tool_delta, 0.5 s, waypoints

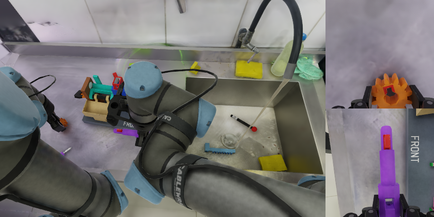R -85 628 250, -12 99 3, 16 -1 99, 29. L -449 747 345, 0 100 0, -65 0 76, 53. Camera 1020, -4 88 48, 100 4 0

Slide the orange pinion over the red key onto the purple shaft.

R500500500500500500471 L499500489501500499460
